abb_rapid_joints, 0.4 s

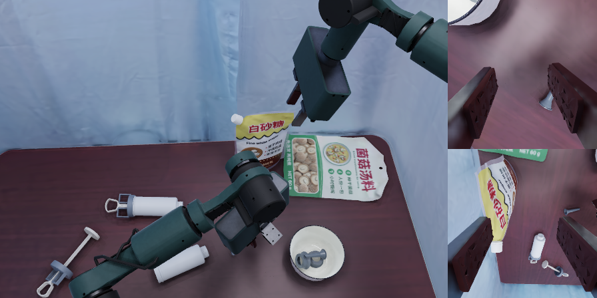R joints -140 -102 140 -41 -22 -82 -54, 574 -128 275, -1 24 -97, -100 -6 -1, 44. L joints -129 -126 146 -64 -16 102 72, 387 -54 100, -3 -17 -99, -66 75 -10, 35. Camera 88 32 918, 53 -2 -85, -4 -100 0
T_ROB_R: MoveAbsJ [-139.7,-101.9,139.5,-40.7,-22.0,-82.1,-53.9], vmax, fine, tool0;
T_ROB_R: g_MoveTo 44.0;
T_ROB_L: MoveAbsJ [-128.6,-125.7,145.8,-64.2,-16.4,101.9,71.8], vmax, fine, tool0;
T_ROB_L: g_MoveTo 35.0;

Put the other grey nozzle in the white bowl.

T_ROB_R: g_MoveTo 44.7;
T_ROB_L: MoveAbsJ [-129.9,-120.8,149.5,-62.3,-16.4,103.5,99.8], vmax, fine, tool0;
T_ROB_L: g_MoveTo 35.1;
